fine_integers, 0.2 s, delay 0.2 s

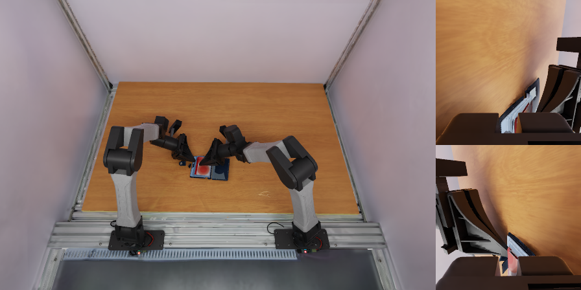R 300 72 30, 10 85 -52, -9 -51 -86, 0. L 324 113 13, -8 -86 -50, -7 -50 86, 0. Camera -141 14 947, 50 -1 -86, -1 -100 1
29994,7187,2951,-21083,1571,-525,0,32410,11264,1270,20956,-1244,-394,0

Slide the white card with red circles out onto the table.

29782,7464,3677,-21175,1556,-549,0,31593,12160,-1461,21979,-1382,-598,0
